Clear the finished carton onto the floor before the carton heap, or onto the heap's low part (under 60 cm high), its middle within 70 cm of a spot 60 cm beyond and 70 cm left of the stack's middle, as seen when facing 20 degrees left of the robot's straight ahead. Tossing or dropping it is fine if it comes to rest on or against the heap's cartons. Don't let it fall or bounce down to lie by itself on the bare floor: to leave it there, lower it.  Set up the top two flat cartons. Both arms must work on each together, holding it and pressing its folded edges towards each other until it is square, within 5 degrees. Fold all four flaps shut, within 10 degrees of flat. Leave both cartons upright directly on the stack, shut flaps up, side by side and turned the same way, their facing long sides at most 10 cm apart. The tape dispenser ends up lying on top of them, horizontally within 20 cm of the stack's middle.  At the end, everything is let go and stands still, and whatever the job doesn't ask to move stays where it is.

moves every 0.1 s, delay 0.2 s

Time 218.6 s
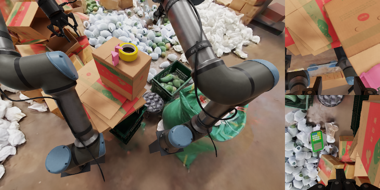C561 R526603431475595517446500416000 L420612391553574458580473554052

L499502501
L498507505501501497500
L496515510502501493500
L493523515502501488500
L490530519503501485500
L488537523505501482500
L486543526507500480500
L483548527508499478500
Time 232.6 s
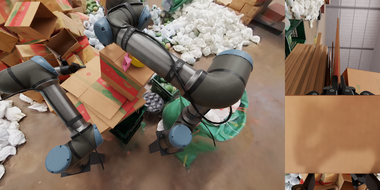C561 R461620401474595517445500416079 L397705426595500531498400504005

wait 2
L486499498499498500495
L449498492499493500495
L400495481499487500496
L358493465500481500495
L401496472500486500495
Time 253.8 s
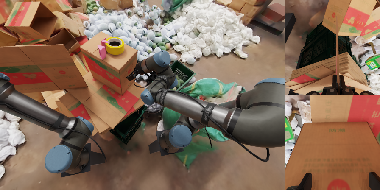C561 R493663380451582529449500414087 L297668355564576511484500599005

R502498499
R503498499
R503499499
R503499498
R503499498
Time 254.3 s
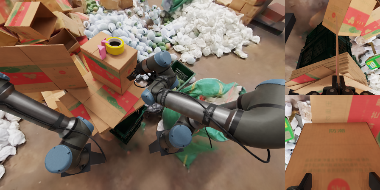C561 R494663380451582529449500414087 L297668355564576510484500599005

R503498498
R502499499
hold
hold
hold
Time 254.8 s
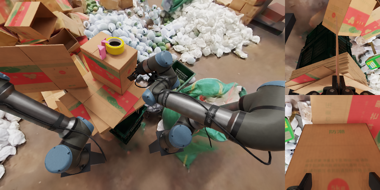C561 R495662379451582529449500414087 L297668355564576510484500599005

hold
R504500496500498500500
R513500485500493500500
R525500469499486499500
R535500454499480500500
R540501443499476501500
R540501437500475504500
R536501436501475505500
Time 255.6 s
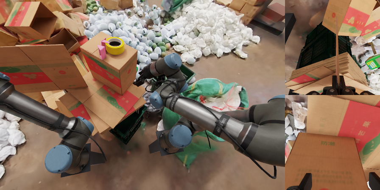C561 R504662366447583519466499406087 L297668355564576510484500599005

R529501442502478507500
R521501454502483506500
R513501471501490505500
R506500487501496502500
R502501497
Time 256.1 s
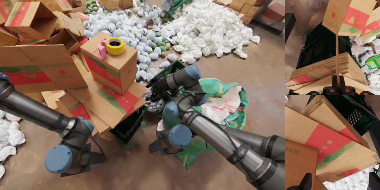C561 R518663341437577500500500400087 L297668355564576510484500599005

hold
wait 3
L503499500
L514496501
L530490501500502500496
L547484502
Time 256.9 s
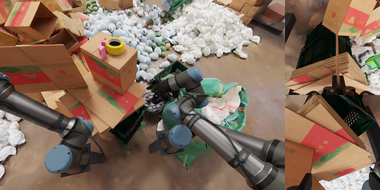C561 R519663339436577499502500400087 L298668355564576510484500599005

L561482500500503501496
L573483497500503501496
L583486493500504501495
L591490488500504500495
L596496483500504500495
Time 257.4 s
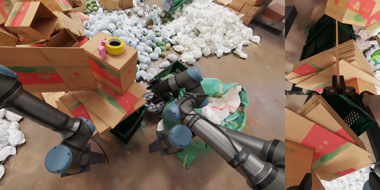C561 R519663339436577499502500400087 L323662354564576507488500599005

L596501479501504500495
L594507475501504501495
L587511474501504501495
L578514474500503501495
L565514477500502500495
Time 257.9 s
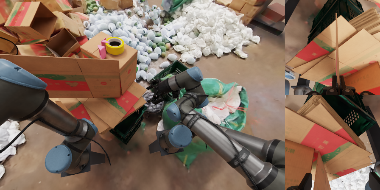C561 R519663339436577499502500400087 L362662346565576504494500600005

L549513482
L529508489500501500495
L513504495
L503500499
hold
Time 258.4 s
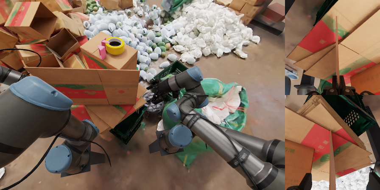C561 R519663339436577499502500400087 L390668337564576501497500600005

hold
hold
R496504501500499500486
R491508503500499500486
R488511504499499500487
R489511504
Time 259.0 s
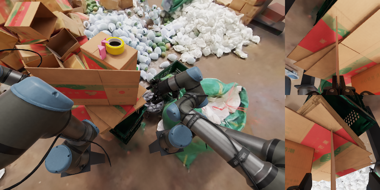C561 R519663339436577499502501400087 L391668336564576501498500600005

R489511503
R491509502500499500500
R491509503500499500486
R491510504500498500486
R489511503500499500486
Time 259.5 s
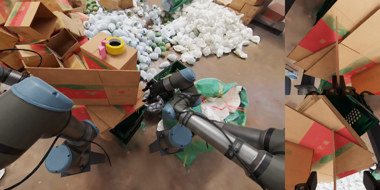C561 R514668341436577498503500400073 L391668336564577501498500600005

R489511503
R489511503500499500500
R491509503
R491508501500499500487
R489508500500500500487
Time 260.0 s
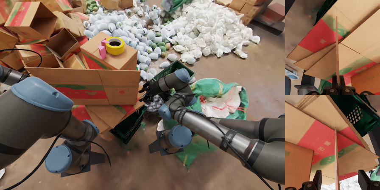C561 R509674343436577497505500400060 L391668336564577501498500600005

R490508500500500500487
R490508500500500500486
R490508499500500500487
R490507499500500500487
R490507499500500500486
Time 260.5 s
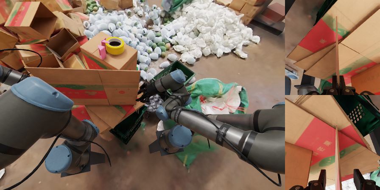C561 R504677343436577496505500400040 L391668336564577501498500600005

R489508500500500500486
R490508499500500500487
R493506500500500500495 L500500500500500500514
R496505500 L500500500500500500512
R498503500 L501506500500500500511
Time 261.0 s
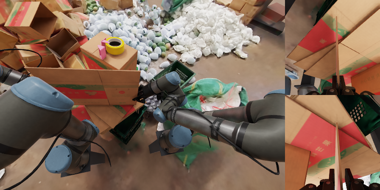C561 R500681342436577496505500400019 L391668336564577501498500600005

L502512500
R500499500 L503517500
R499500500 L503517500500499500500
L503515500
L503515500500498499500
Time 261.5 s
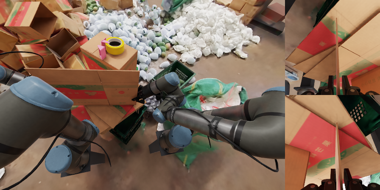C561 R499682342436577496505500400016 L391672336564577501498500600016

L502514500
L502514500
L502512500
L502511500500499500500
L502510500
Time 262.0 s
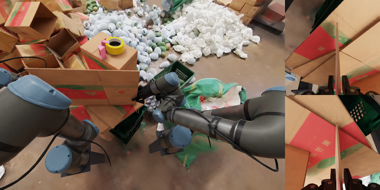C561 R499682342436577496505500400016 L392678336564577503496500600016

L502509500
L501506500
R499500500 L502504500
L502501501
R498500500 L503501501
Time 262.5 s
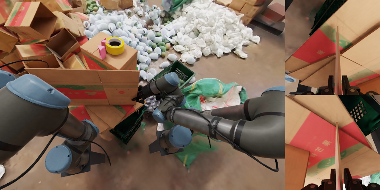C561 R499682342436577496505500400016 L393681336564577503495500600016

R498500500 L503501500
R497499500 L502500500
R498497500 L502498500
R498496500 L502497500
R499497500 L502497500
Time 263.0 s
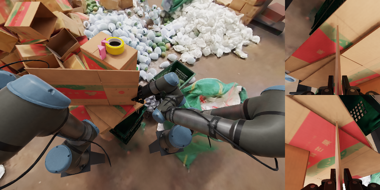C561 R498682342436577496505500400016 L393682336564577503495500600016

R498497500 L502497500
R498497500 L502497501
R498496500 L502497501500499500505
R498497500 L502497501500499500505
R498497500500500500508 L502497500500499500508
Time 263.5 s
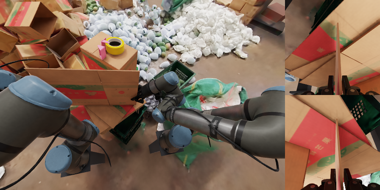C561 R497681342436577496505500400016 L394680336564577503495500600016

R498497500500500500508 L502498500
R499496500500500500512 L502498500500500499508
R499496500500500500505 L502498500500500499505
R498496500500500500509 L502497500500500499509
R498497500500500500505 L502497501
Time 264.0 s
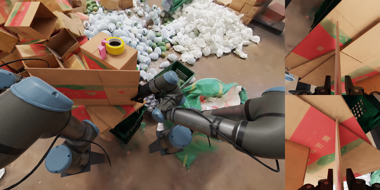C561 R497679342436577496505500400026 L395679336564577503494500600027

R498497500501500500509 L502497501500500500508
R498496500 L502497500
R498496499500500501509 L503497500500500500508
R498496499500500501505 L504497499500500499505
R498496499500500501519 L504498500500500499519
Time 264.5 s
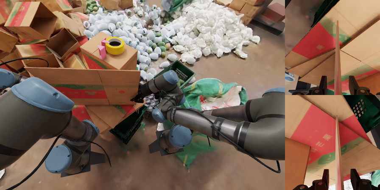C561 R496678342436577497505500400037 L395678337564577504494500600038

R498497500500499500515 L504498499500500499516
R498497499500499500530 L504499500500500499528
R497496499500499501517 L504499500500500499516
R497496499500500501530 L504499500500500499529
R498497499500500501518 L504499500500500499517
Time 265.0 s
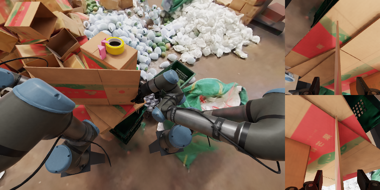C561 R496678342436577497505500400063 L395677337563577504494500600065

R498498499500500501515 L504499499500500499514
R498498499 L504500500
hold
hold
hold
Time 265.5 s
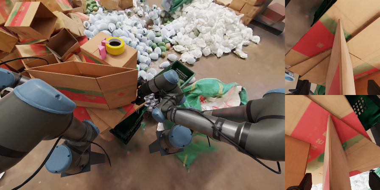C561 R496677342436576497505500400087 L395677337564577504494500600088

hold
hold
hold
R500506502500499500500 L500506500
R500512504500498500500 L500511500500498500500
R500517505500497499500 L500516500
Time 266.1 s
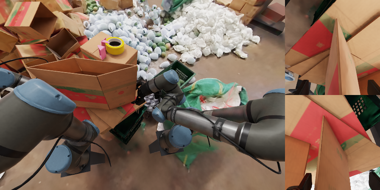C561 R496677342436576497505500400087 L396677337564577504494500600088

R501516505 L499515500499497499500
R501516505500497500500 L499516500499497499500
R501516506 L500515500500497500500
R500511504 L500511500
R500511504500498499500 L500510500500499500500
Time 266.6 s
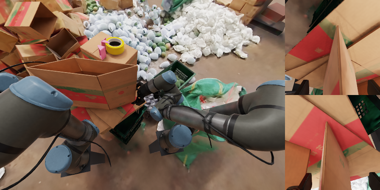C561 R496683344436576494509500400087 L396684337564576506491500600088

R501512504 L499512500500498500500
R501516505500497500500 L500515500500497500500
R501514505 L500514500
R501514504500498500500 L500512501500498500500
R500512504 L499511500500498500500
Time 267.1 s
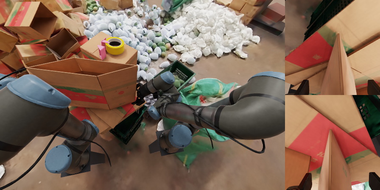C561 R496688346436577492512500401087 L396689337564577508488500599088

R500511504500498500500 L499510500
R500509503 L500509500500498500500
R500505502 L501505501
R498501501 L502502500
L502500500
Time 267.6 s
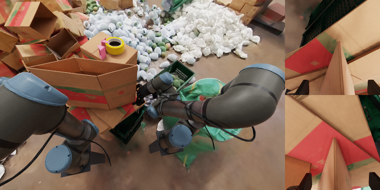C561 R496694347436576490515500401087 L396694337563577510485500599088

R498499500 L502499500
R498499500 L502498501
R498498500 L502497501
R498497500 L502496501
R498496500500499500500 L502495501
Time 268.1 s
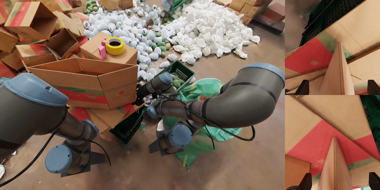C561 R495694347436576490515500401087 L397694337563577510484500599088

R497495499 L502495502
R497494499 L502494502
R496493499 L503493502500499500500
R495493500 L504492502
R494491499500499500500 L505492503
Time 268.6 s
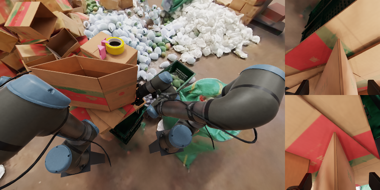C561 R494692346436576489516500401087 L398692338563577510484500599088

R493491498 L506491503500499500500
R495493499 L504493502
R498497500 L502496501
hold
hold
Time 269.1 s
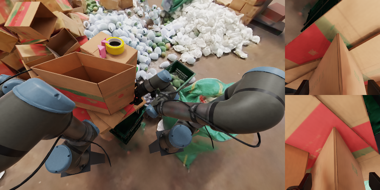C561 R492689346437576489517500401087 L400689339563577511483500598088

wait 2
R501506501500499500500 L498506499
R502512502 L497512499
R502516503 L497517498
R503515502 L497515498500499500500
R501509501 L499509498
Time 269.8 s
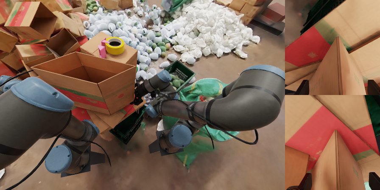C561 R492691346437576488518500402087 L399691339563577512482500598088

R499505500 L501504499
R497501499 L503501500
R497500499 L503500501
R498499499 L503499501
R498499500500499500500 L503499501
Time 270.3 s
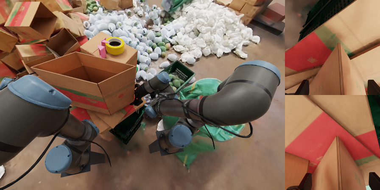C561 R492694347437576488518500402087 L399694338563577512482500598088

R497499499 L503499501
R496498499 L503499501
R495498498 L504498501500499499500
R495497498500499500500 L505498501
R494497498 L507497501
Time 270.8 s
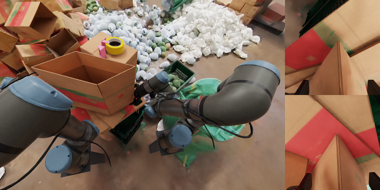C561 R491694346437576488519500402087 L400693339563577512482500598088

R494497498 L507497501499499500500
R492497498500499500500 L508497502
R492497498 L507497502500498500500
R492496498501498500500 L508497502
R493497497 L507497501
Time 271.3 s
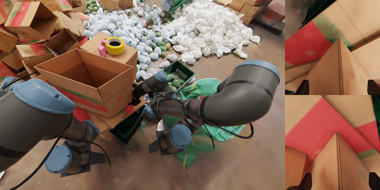C561 R488692345437576487520500402087 L403692340563577513480500598088

R495498498 L505499501
R495498499 L505499501
R495498499500499500500 L506499501500499500500
R494497499 L506498501
R495498498 L505498501
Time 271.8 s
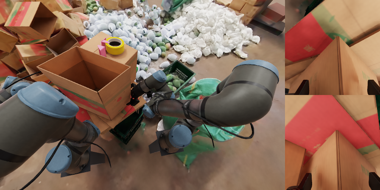C561 R485691345437577486521500402087 L406691340563577514479500598088

R495498499 L505498501500499500500
R495499499500499500500 L505499501
R495498499 L504499500
R497500498 L503500500
R497500499 L503499500
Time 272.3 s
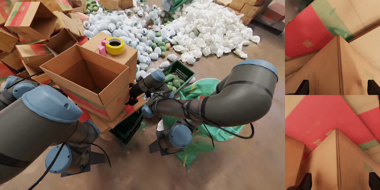C561 R483690344437576486523500403087 L408690341562577515477500597088

R497499500 L503500500
R497499499 L503499501499499500500
R498500499 L503500500
R498500499500499500500 L503499501
R497499499 L503500500
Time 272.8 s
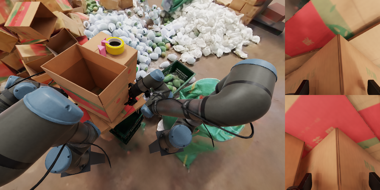C561 R482690344437576485523500403087 L409689341562577515477500597088

R497499499 L503499501
R498500499
R498500500 L502500500
R497500499 L502500500501499500500
R497499499500499499500 L503499500
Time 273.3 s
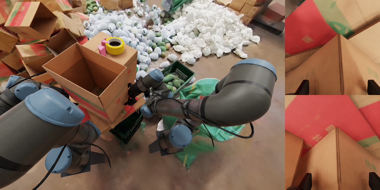C561 R481689344437576485524500403087 L410689341562577515476500597088

R497500499 L502499500
R498499500 L502500500
hold
hold
hold
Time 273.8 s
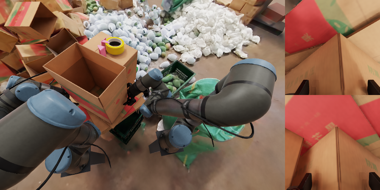C561 R480689343438577484525500403087 L411689342562577516475499597088

hold
R505499501 L495498499
R510497502 L490495497
R515496503 L485493496
R515497504 L485493496
R510498503 L489495498
R510498502 L489496498
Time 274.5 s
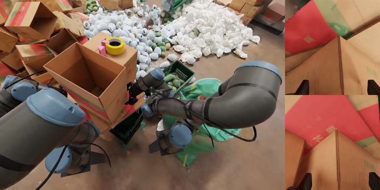C561 R484688344438577484525500403087 L408687341562577516475500597088

R512497502 L488495497
R516496504 L485494496
R515496504 L485493496
R510498502 L489496497
R507499500500503499500 L489498502
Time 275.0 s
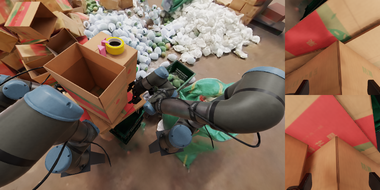C561 R489686346438577484525500403087 L402685339562577516475499597088

R506500497500506497500 L488500505
R507500496500509496500 L485500508
R506500496500509496500 L486500507
R506500496500509496500 L485500508
R507500496501509496500 L485500508
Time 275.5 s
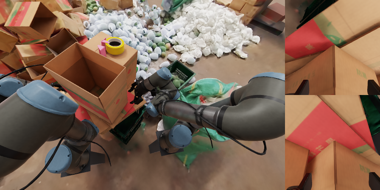C561 R492686345440579489517499401087 L397684341562577516475500597088

R507501495500509496500 L484501508
R507501496500508496500 L486501507
R507500496500508496500 L485500507
R507500496501509496500 L485500507
R507501495500509496500 L484500508
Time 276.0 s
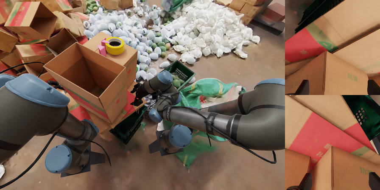C561 R495686344444583498503499400087 L391684344562577516475500597088

R507501495500509496500 L486500507
R501501493500508497500 L491499505
R494502490500508499500 L496498503
R489503488500507500500 L499497502
R490503488500507500500 L500496502
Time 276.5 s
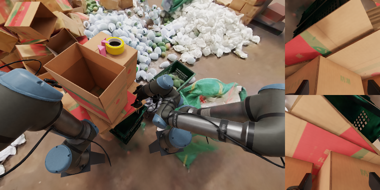C561 R497686341449586506489500401087 L385683347562577516475499597088

R490502488500507500500 L500496502
R491502489500507500500 L500496502
R491503489500507500500 L500496502
R491503489500507500500 L500496502
R490503488500507500500 L500496503
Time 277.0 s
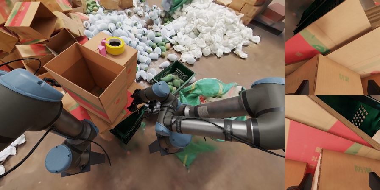C561 R492686336449586512478500402087 L385682348562577516475500597088

R490502488500508499500 L499496503
R490503488500508499500 L500496503
R491503489500507500500 L500496502500501499500
R491503489500506500500 L500496502500501499495
R491502489500507500500 L499496502500501499495
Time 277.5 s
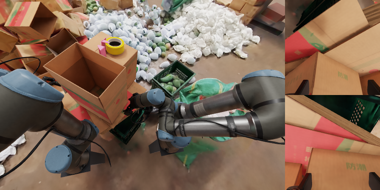C561 R488687331452586518466500406087 L385680349562577516476500597088

R490502488500508500500 L500497502
R489501488500508500500 L500497502
R490502488500507500500 L500496503
R491502490500506500500 L499496503
R493502495500504500500 L500492505500500500495
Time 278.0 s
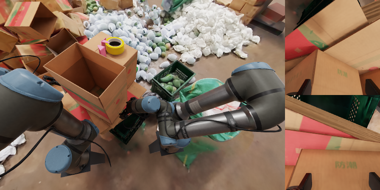C561 R483688325454586523456500410087 L385679350563576515476500597083

R496502500 L500489506500500500495
R496501502 L501486508500501500495
R497500502 L501486508
R497500502 L501488507
R498499502 L500488506500501499494
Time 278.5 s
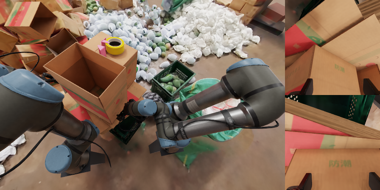C561 R480689324455586525452500413087 L386674352563576515477500597078

R497499502 L500487507500501499494
R497499501 L500486508500501499495
R497499502 L501486508
R498499501 L500489506
R497498502 L500489507500501499495
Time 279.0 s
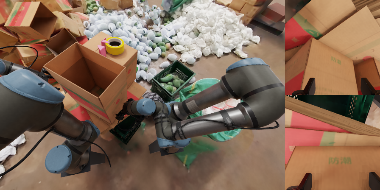C561 R479688324455586525452500413087 L386668355564575514478500598072

R496498502 L500488507500501499495
R495497503 L501486508
R495497503 L501486508
R496497503 L501489507500501500500
R496497503 L500489507500501499495
